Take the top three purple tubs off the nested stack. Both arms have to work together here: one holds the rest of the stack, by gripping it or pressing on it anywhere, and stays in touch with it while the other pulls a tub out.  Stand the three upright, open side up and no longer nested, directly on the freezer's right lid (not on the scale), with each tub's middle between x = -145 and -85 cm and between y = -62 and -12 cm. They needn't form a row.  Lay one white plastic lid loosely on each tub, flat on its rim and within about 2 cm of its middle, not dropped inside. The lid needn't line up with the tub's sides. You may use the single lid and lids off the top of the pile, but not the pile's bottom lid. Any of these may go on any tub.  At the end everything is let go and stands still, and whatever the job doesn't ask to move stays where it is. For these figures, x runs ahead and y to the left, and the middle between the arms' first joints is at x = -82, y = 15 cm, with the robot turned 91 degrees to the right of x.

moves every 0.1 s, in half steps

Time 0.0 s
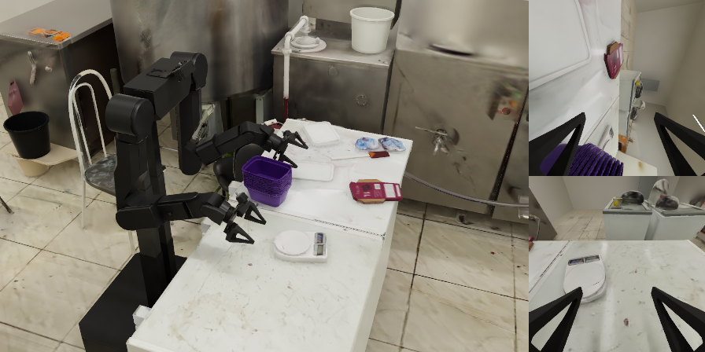C535 R497783574586538466464499407100e384793604 L537782683587537466534407487099e429795710

R502494512497486509495 L494502499500516500495
R500492522495474519495 L487506498500532500495
R504476522491470520490 L488510514504536499490e518500611
R507464519491470518492 L483520517506536501490e515496615
R509466527491468518490 L482522511508538501490
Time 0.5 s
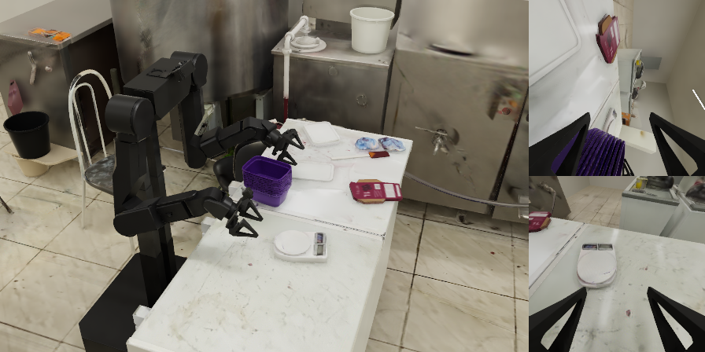C535 R497782580584553485487492401086e386790593 L534781682574533441526406479084e432795726

R507470525491468518493 L482522503503540504490
R506472523491468518490 L483528505503538504490
R506474523491468518493 L484530511505536503490
R506474523491468518490 L483534507505536505490
R506478523491470520493 L485530507505538505490
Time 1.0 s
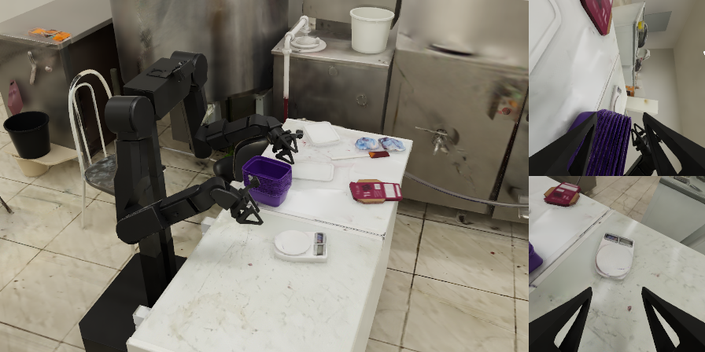C535 R497778587575566503515486402071e392784580 L529782681551532420517405472066e436792741

R508480523491470520490 L485528507505538505490
R508484523491468520494e544448427 L489526508505536503490
R506486521489468520491e542438419 L489524506503538504490
R503490518485468521494 L491522506503538504490
R504488524489468518491 L497516507504536501490
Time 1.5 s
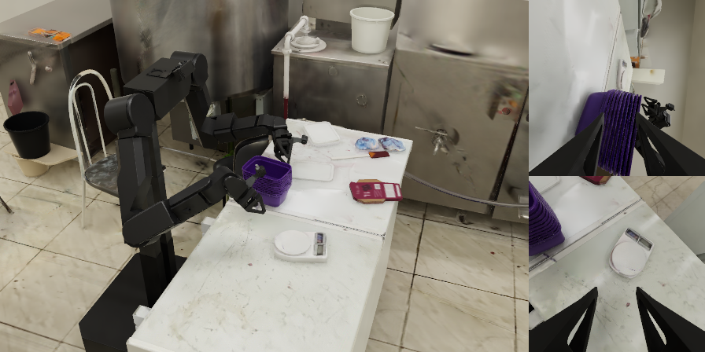C535 R497774594557580517548484414054e403771562 L522786682515534407505406467043e444785755

R505490528491468518495e549436444 L497516505502536502490
R505490530489466516492e550426440 L494516503502536502490
R503494516482466515495 L497518505503536504490e564452551
R504492524488466514493 L495516505503538504490e571444554
R503496530489466516500e556440472 L497524517510538500490
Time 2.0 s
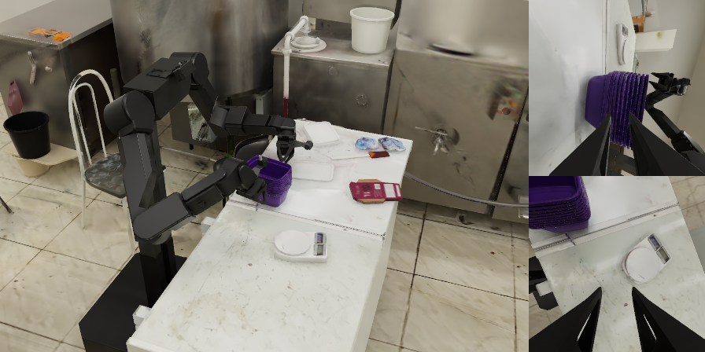C535 R497772603539589525575486435042e416758553 L517788682481534408491406467023e457776764

R506494533488466514494e560432471 L497516507502534502490
R505492528486464511500 L494516501503536504490e561462511
R504496522488468510495 L492514499501536504492e573446519
R503498528488466512500e559434487 L498520513508536501494
R502496532488464510495e562430493 L506516513508520501495
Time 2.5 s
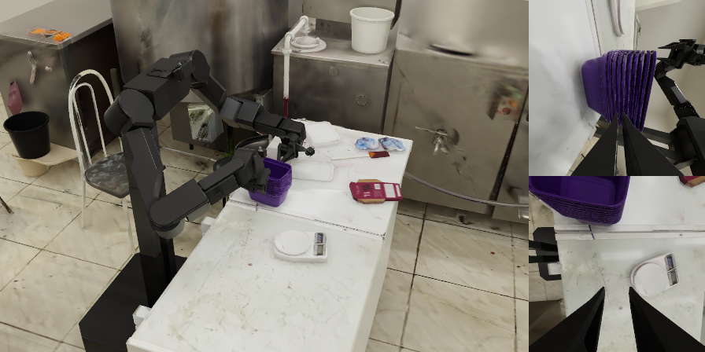C535 R497771612521594526593489464034e430743550 L513789682452533419481406473003e471767767

R505494530487464506500 L509514506506504501495e538458518
R502498534489464506500 L505508505e524464520
R504500542489464506500e564448517 L506510513508500501500
R504498542489462504500e566440519 L511502506
R504496536489462504500 L508502501502498502505e520474509
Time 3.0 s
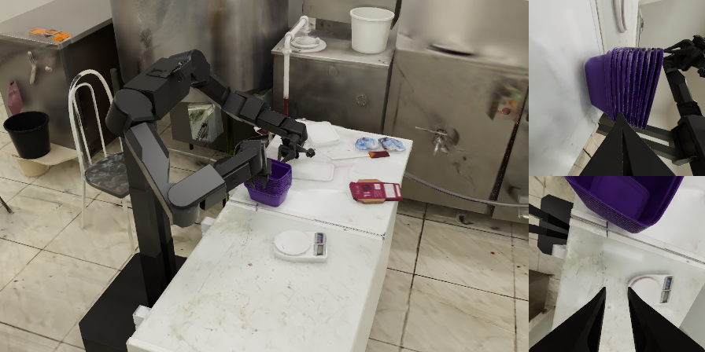C535 R496771619509597521600491498031e443730552 L513790683450533420482406473000e476761770

R503500540491464504500 L506502501e523468512
R504502544490464502500e561452534 L502504510
R504500544490462500500e561442534 L505502507
R506496533486462499500
R505500542489462498500 Le514478508
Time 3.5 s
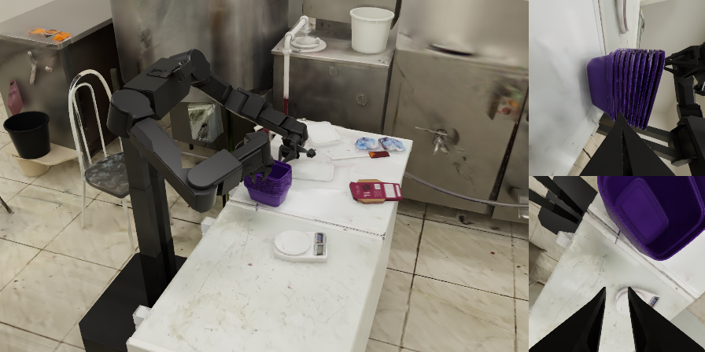C535 R496771629502599514594493532031e456720559 L514790683450533420482406472000e478758771

R500506545492462499500 Le516476509
R502502544491462497500e551452548 L499502506
R505500542491462497500e552442550
R506496535487462494500
R505500542491464496500
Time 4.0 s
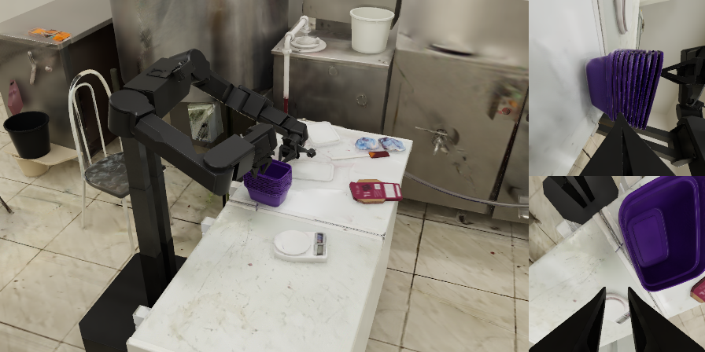C535 R495772639500600508578495563031e467713570 L514790683450534420482406471000e480755772

R501504528494478499500e529474537
R505500526494482499500e527466536
R507494517491476496500 Le509486504
R505498528495476497500 Le511486504
R501500526498486500500
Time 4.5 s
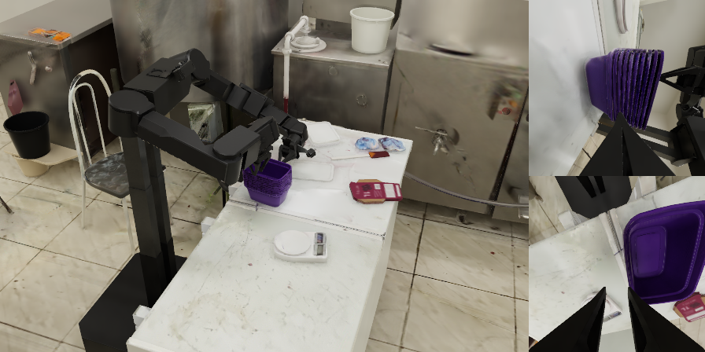C535 R495773644500600502564498577031e473710578 L514790683450534420482406471000e481754772

R503502518498490498500e512486522
R503502516498488498500e512486522
R503496518495484497500
R502494524498484498500
R504496522498486498500
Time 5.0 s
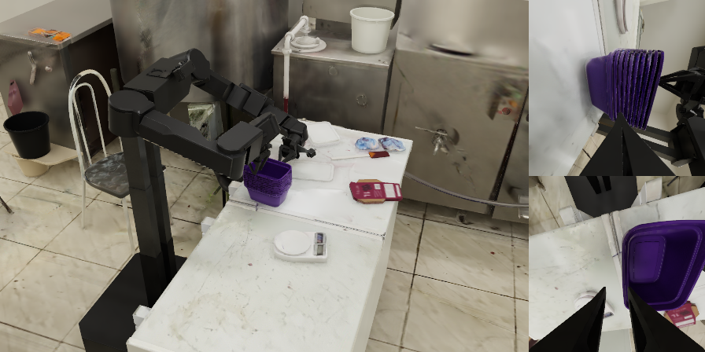C535 R494774647499600499554501584031e475709583 L514790683450534420482406471000e481754772

R505498517500490498500
R504498513
R504498511e503488508
R499502508e503488508
R501496506
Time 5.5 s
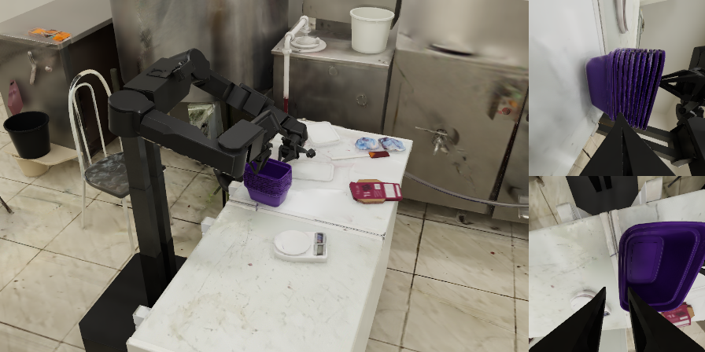C535 R495774648500600500553500585031e476708584 L513790683450534420482406471000e481754772

R497492509
R497494509
R501496504
hold
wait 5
R502512500 L493496485
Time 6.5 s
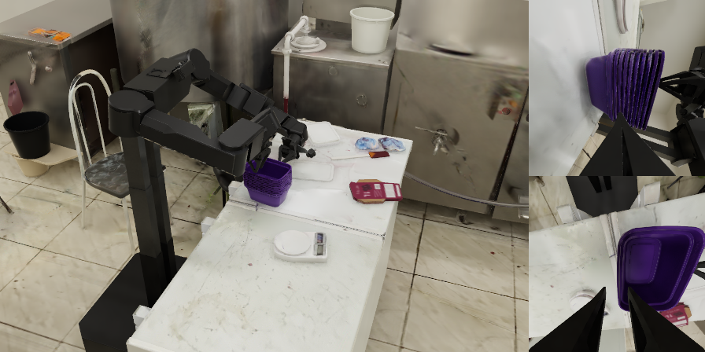C535 R495773649501600500552500586031e476708585 L514790683451534420482406471000e481753772

R504522499498498500500 L487494472500498498500
R501526504 L480490467
R497522509 L474490466
R497512507 L474494470
R500506502e502486500 L479496473
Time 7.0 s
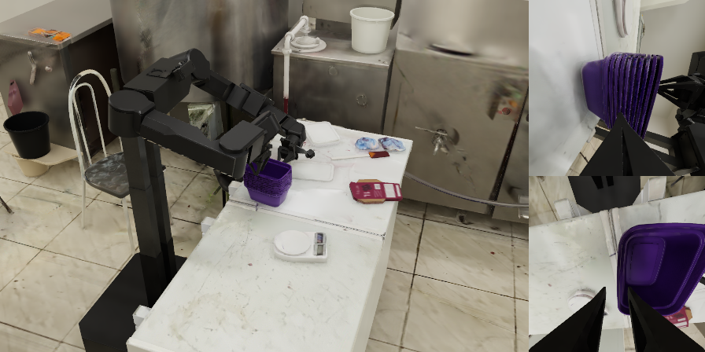C535 R496776649501600499551501586031e476710586 L513790679453535419483406469000e481753772

R498506502e502480502 L479494475
L481492475
L479490473
L481486475
Re503468504 L482482477
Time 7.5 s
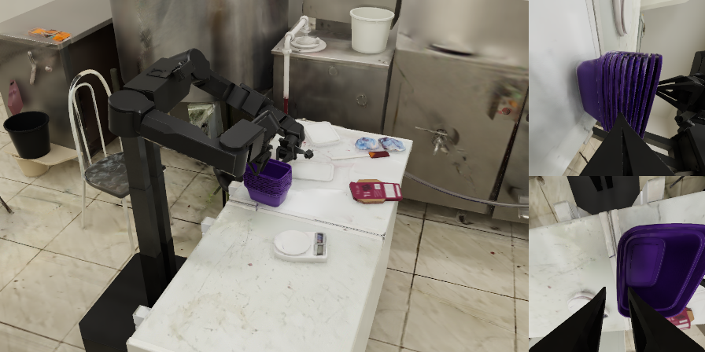C535 R495777649500600500551500586031e477708586 L511789678453535419483406469000e481754772

Re503468504 L486486478
R503496493 L487490482
L489494486
R499502506 L487494486
R499502504 L487494486
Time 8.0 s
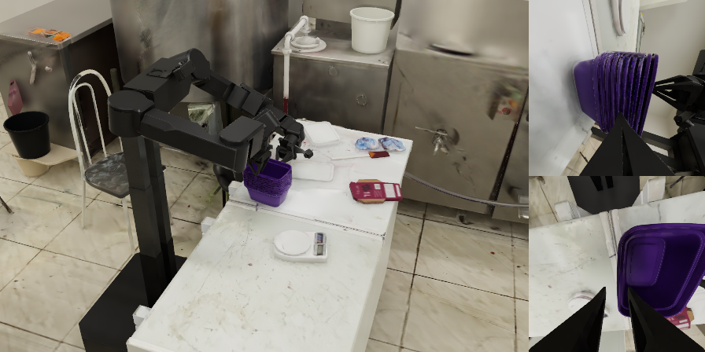C535 R495776649500600499551501586031e477705586 L511788677453535419482406469000e481753772

L489494486
L490496488
L494498491
L497500496
hold
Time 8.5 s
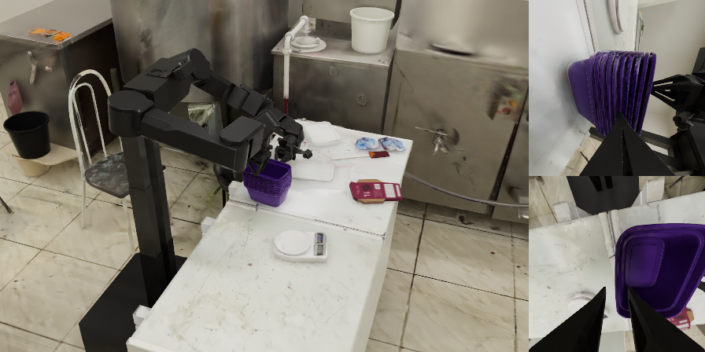C535 R495777649500600499551501586031e477705586 L510787675452535420482406471000e481754771

hold
hold
hold
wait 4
R500506500
R500514500
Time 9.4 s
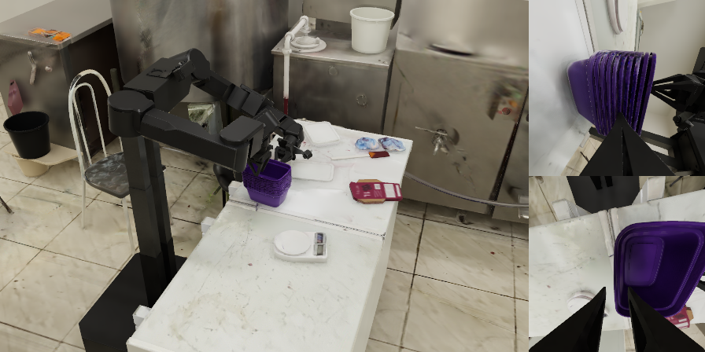C535 R496777649501600499551501586031e477704587 L510787675451534420482406471000e481754771

R498518502
R495518505e503488506
R491522506e503482508
R495518493
R501508496
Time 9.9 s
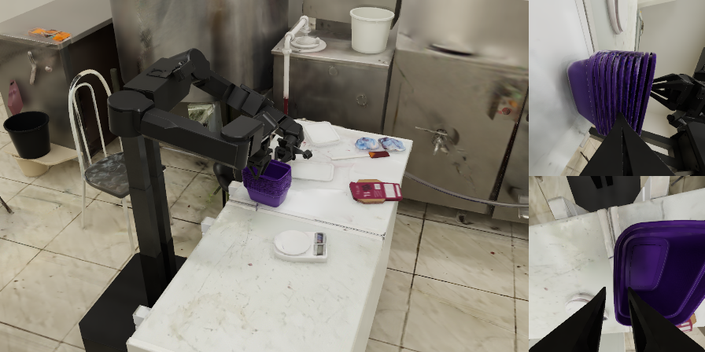C535 R496781649501600498551501586031e478703588 L510787675451534420482406471000e481754771

R498504502502500502495e500486502
R498504502502500502495e501486504
R499500494498500498490
R500500498500500500490
R496502499500500502490
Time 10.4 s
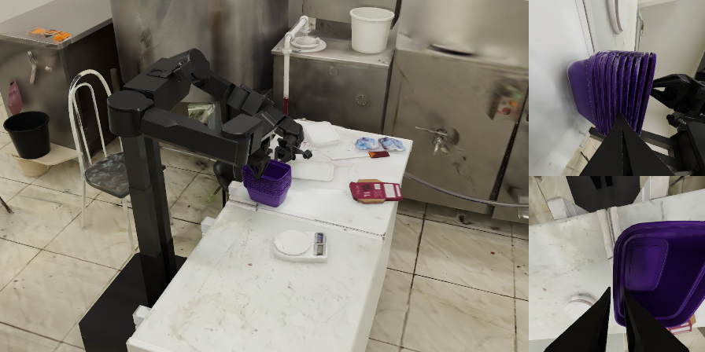C535 R496781649501600499550501586016e478701588 L510787675451534420482406471000e481754771

R498502502502502500492
R498502500500502500493
R496502499500500502495
R500502498500500500495
R502502498500500500495
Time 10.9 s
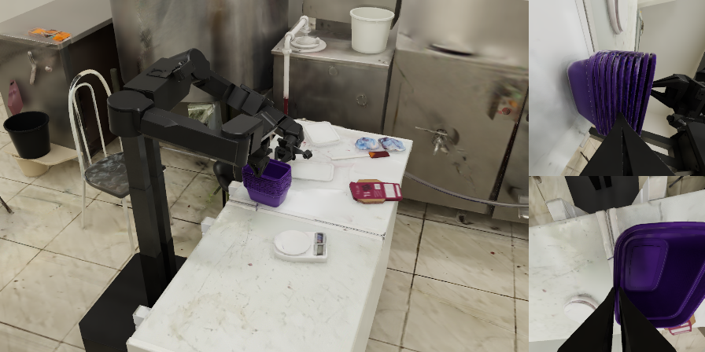C535 R495781649501600500551500586006e478701588 L510787675451534420482406471000e481754771

R500500500500500500495
R502500500500500500505
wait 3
R502492498 L500498500
R500482500
R500468500e500444510 L498496498
R502456500e498426513 L498496498
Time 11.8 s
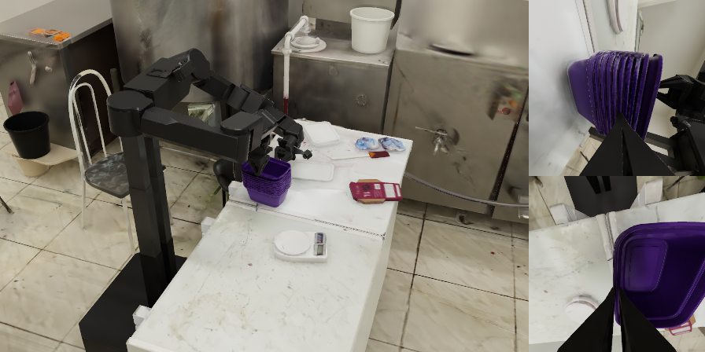C535 R495778649499600500552500586006e477696589 L509787675451534420482406471000e481754771

R505440493495498497500 L498496498
R498438502 L500496498
R499430504 L500496500
R501422504
R503446504e486430515 L500496500
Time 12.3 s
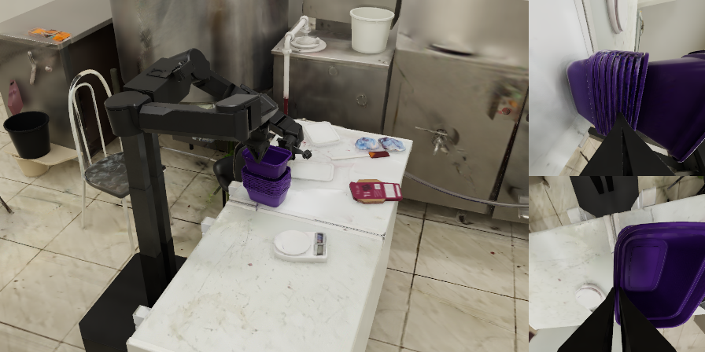C535 R495764648499600499552502586006e475682590 L509787675451534420482406471000e481754771

R500446502501502496500e480424516
R494438491497504496500 Le494508499
R482448479498520498500 Le494508499
R482472467497532496500 L502496498
R474502444494536501500
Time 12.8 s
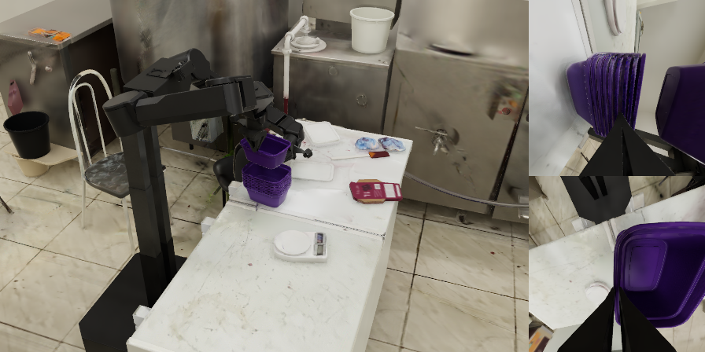C535 R492753647500600501565499576006e469664592 L510786674452535419481406471000e481755771

R470510446498538502500 L496504501
R469510451496536501500 L498504500
R465508453498538500500
R468506455498538500500e474506446
R465508453498536502500e474522434
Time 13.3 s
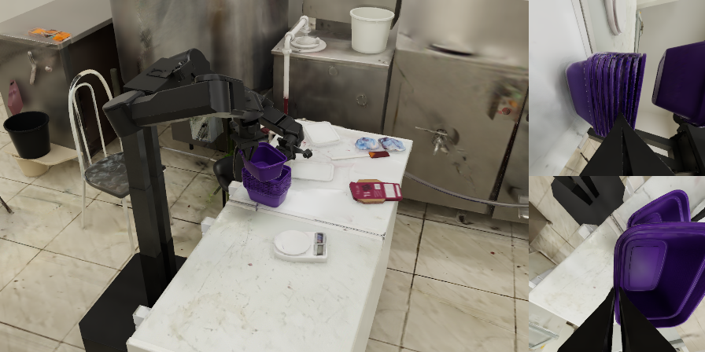C535 R486755635502600498587500549006e462660583 L510786674452534419481406471000e481755771

R465514462504538501500
R459518467503536504500
R456518461499534506500e472536434
R462514460501536504500e468548424
R460520471509540504500
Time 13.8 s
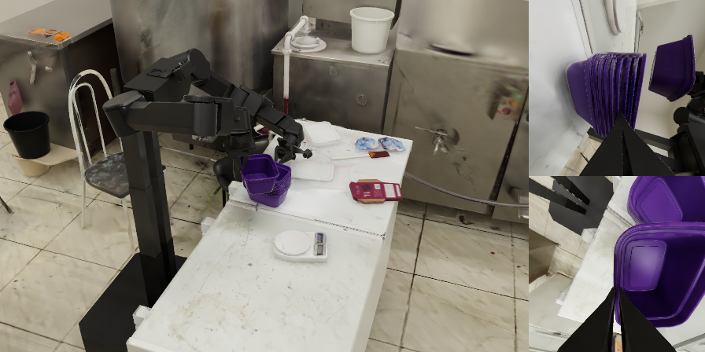C535 R480758626502600499599498516006e456667568 L510786674452535419481406471000e481755771

R457522467503536504500
R459532465501534504500e466558437
R456546461501538506500e465582427
R462566480509530504500
R474568489504516501500
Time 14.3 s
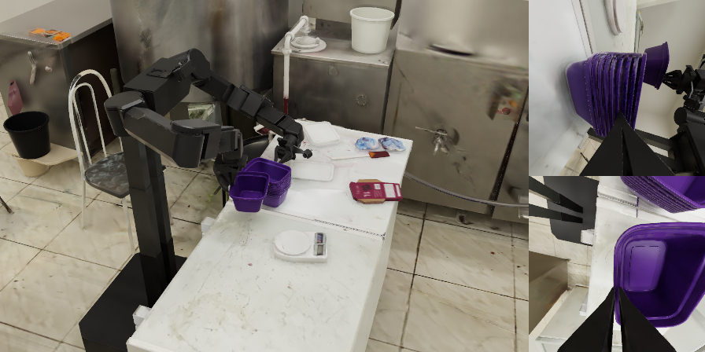C535 R474768617502600499599498486006e449681554 L510786674452535419481406471000e481755771

R480568491503514504500
R481574495501506506500e498592478
R488578500e501602482
R495578505505506503500
R504548497
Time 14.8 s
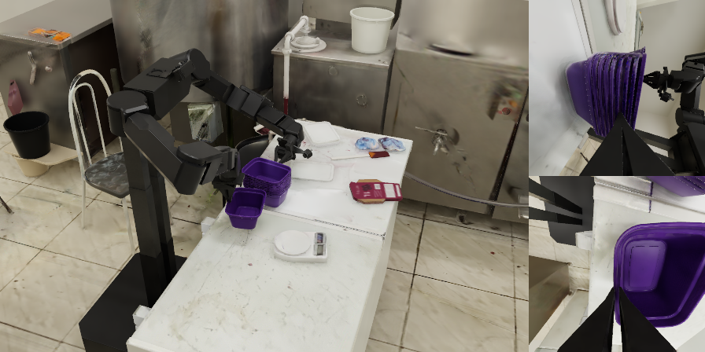C535 R471785617501600499599499484006e450699552 L510786674452535419481406471000e481755771

R504540497e497546494
R502544498e493552493
R496546503505504503500
R504532497
R505524495
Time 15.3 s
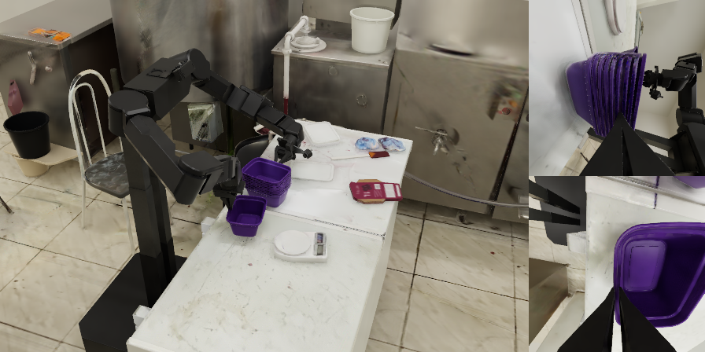C535 R471793617501600500599499484006e450707552 L510786674452535419481406471000e481755771

R500522498
R500520498e493530497
R500520498e493532497
R500520500
R503518495
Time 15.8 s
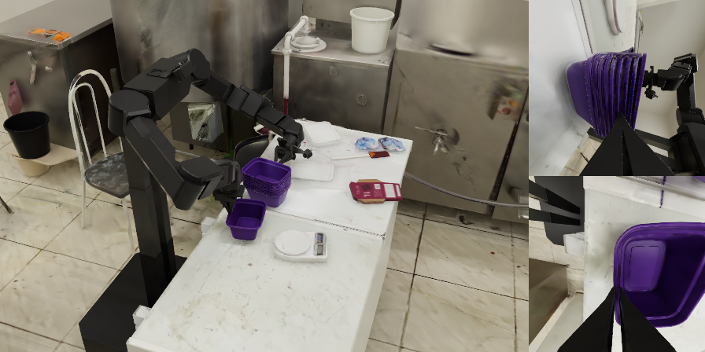C535 R471797617501600500599499484006e449712551 L510786674452535419481406471000e481755771

R503516495
R500512498
R500508498
R500506498
R500506498
R500506498
R500506498
R498506498
